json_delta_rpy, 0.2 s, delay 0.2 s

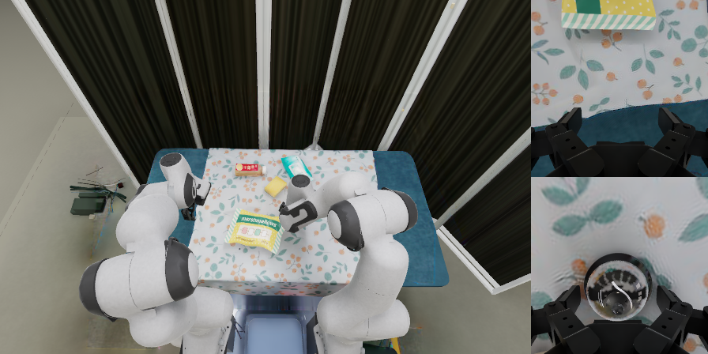R 444 -80 25, -1 0 -100, -46 -89 1, 85. L 394 328 188, -1 -7 -100, -98 19 0, 85. Camera -155 23 1248, 56 3 -83, 5 -100 0

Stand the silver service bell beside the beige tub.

{"right": {"position": {"x": 0.1, "y": -0.3, "z": 0.4}}}
